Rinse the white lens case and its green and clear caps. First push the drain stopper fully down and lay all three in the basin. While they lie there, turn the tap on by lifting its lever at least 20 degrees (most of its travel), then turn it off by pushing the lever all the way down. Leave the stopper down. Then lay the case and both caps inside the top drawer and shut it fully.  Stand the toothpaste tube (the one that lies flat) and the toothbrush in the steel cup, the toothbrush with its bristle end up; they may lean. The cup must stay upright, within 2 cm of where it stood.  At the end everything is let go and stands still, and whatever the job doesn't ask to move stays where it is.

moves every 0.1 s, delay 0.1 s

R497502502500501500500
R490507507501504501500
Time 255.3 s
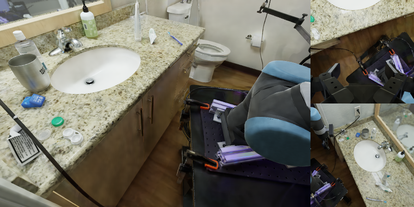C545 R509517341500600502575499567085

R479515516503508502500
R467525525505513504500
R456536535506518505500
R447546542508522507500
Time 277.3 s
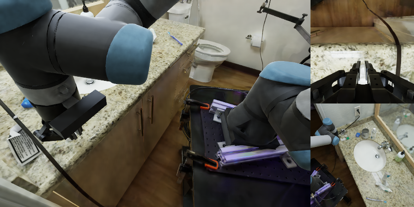C545 R456586307486599509448501414009

R498494499
R498496499
R499497500
hold
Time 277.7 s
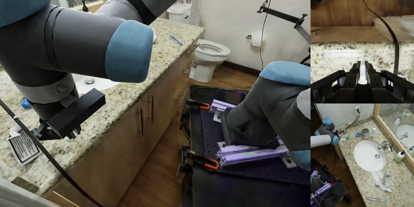C545 R456585307486598509448501414009

hold
hold
hold
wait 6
R501496499500500500537
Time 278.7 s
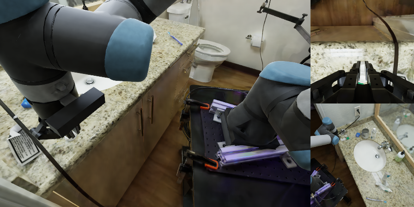C545 R456584307485598509448500414009

R502490498500500500537
R503484498500500500537
R503484498500500500536
R502487498500500500522
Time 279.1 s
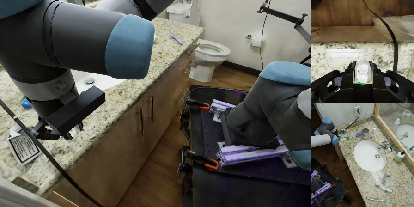C545 R456583307486599509448501414031

R501491498500500500508
R500494498
R499496498
R499496499
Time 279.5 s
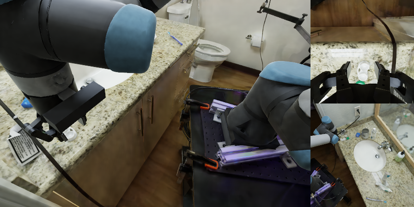C545 R457581306486599509448501414046

R499497499
R499498499
hold
hold
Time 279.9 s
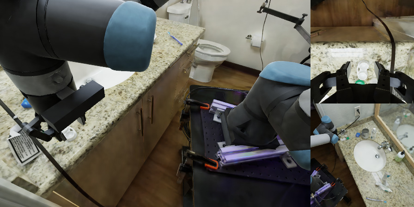C545 R457580306486599509448501414046

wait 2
R495504503501499503500
R490507504502498505500
R486511506504498507500
R485515507505497508500
R488515506505497507500
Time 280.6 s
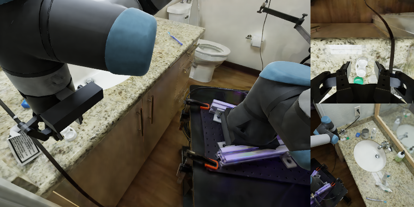C545 R454580307481598511449500414046

R490517505503498505500
R492519505502499503500
R494519504
R496520504
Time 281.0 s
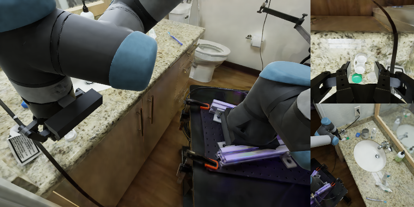C545 R451583308476596513450500413046

R497520503
R498520503
R499517503
R500515503
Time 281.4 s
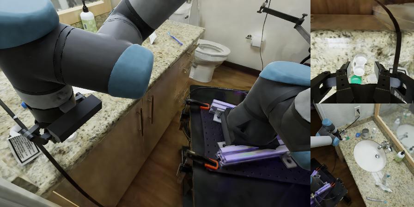C545 R450587308475596514450500413046

R500513503
R501511502
R501510502
R502508501
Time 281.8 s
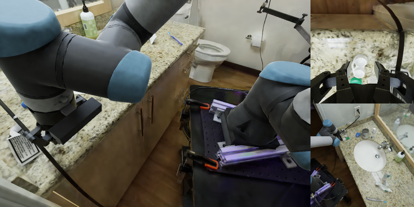C545 R449589309475596514450500413046

R502507501
R502506501
R502506501
R502505501
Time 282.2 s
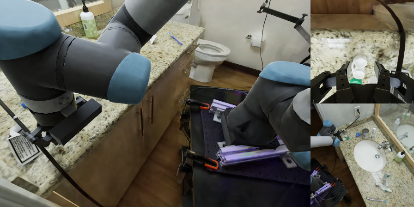C545 R449590309475596514450500413046

R502504501
R501502501500500499464
R501501500500500499464
R500500500500500500464
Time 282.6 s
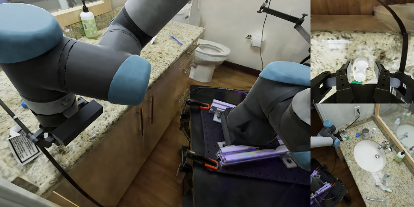C545 R449591309476596514450500413045

hold
R499498500500500500478
R500499500500500500486
R500499500500500500486
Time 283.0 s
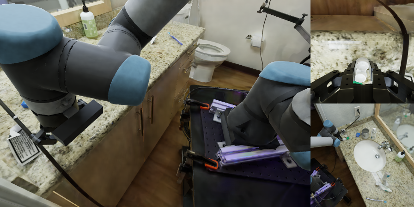C545 R450591309477596514450500413024

R500499500500500500486
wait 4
R501493499
R502487498
R503482497
R504478497
R503481497
R502485498
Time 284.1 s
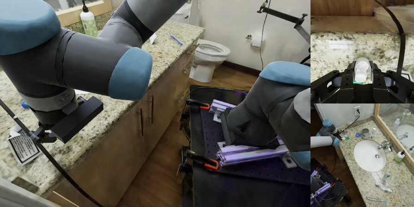C545 R451588309477596514451501413024

R501490498
R500494499
R499496499
R499497499
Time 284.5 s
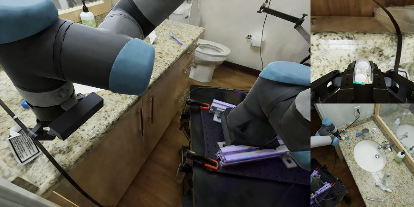C545 R451585309477596514451501413024

R499498499
hold
hold
hold
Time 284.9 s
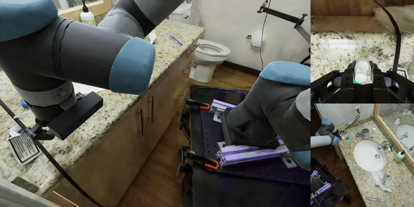C545 R451585308477596514450500413024

hold
R497500510
R492498535500498498490
R487495569499497496490
R486492603499495495490
R489490626498494494490
R493492603498495495490
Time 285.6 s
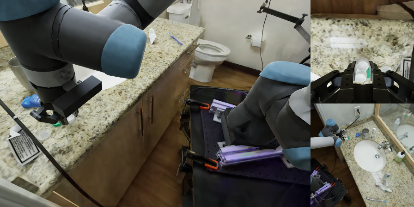C545 R448584322478597513452501412024

R498492600498495496490
R502494579499496497490
R503496556499498498490
R503497535
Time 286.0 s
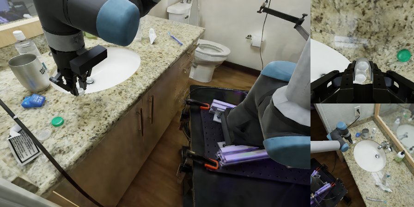C545 R447582346481598511456502410024

R502499519
R501500509
R501500505
R501500502
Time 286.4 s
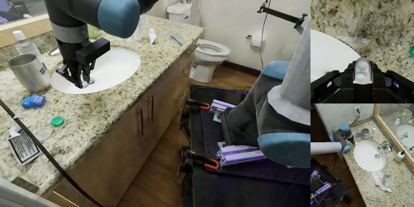C545 R447581353482598511456502410024

hold
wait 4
R494507511
R483527541499498499490
R471556583498496499490
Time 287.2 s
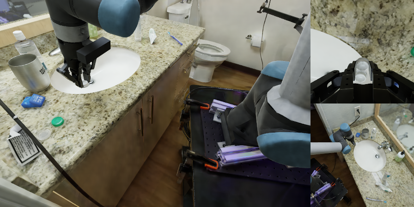C545 R447581354482598510457502410024

R466588625498495498490
R473578610498496499490
R483561583499497499490
R491572593498497499490
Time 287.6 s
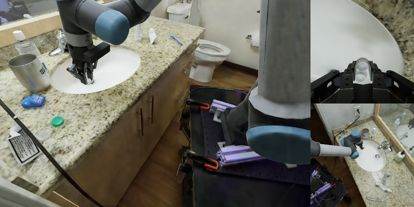C545 R440596377483598508460501409024

R498582600498497499490
R500570583498497500490
R503563573
R504543547
